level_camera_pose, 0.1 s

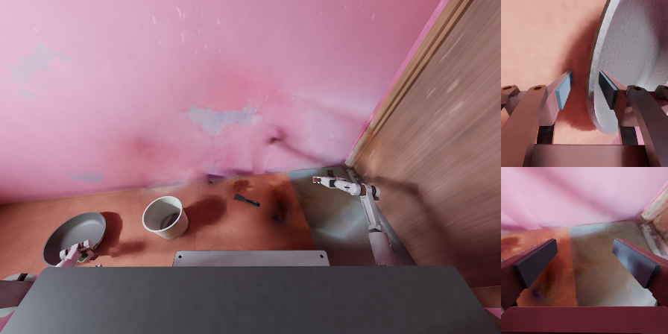R 399 789 579, -1 71 70, 100 1 1, 78. L -908 1050 252, -42 87 25, -75 -49 44, 41. Base. Camera 1085, 0 77 64, 100 1 0
R600697395499571570600501501078 L273763313458587525425451544041 B500500500

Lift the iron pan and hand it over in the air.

L273763313458587525425451545038
